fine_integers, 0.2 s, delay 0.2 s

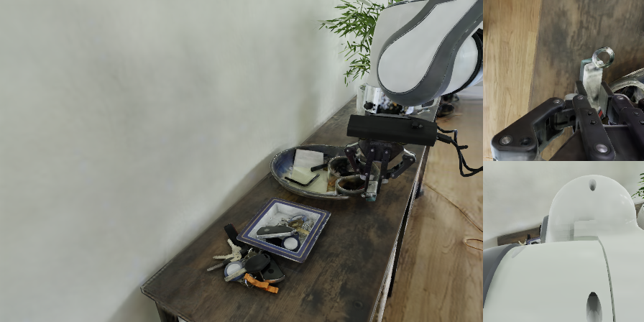R 505 -175 71, 4 1 -100, 99 16 4, 19. Camera 400 420 427, 54 -71 -45, -82 -57 -8
50480,-17500,7122,20197,23713,540,1920

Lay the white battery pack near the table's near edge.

49819,-11157,7527,20883,23310,229,0
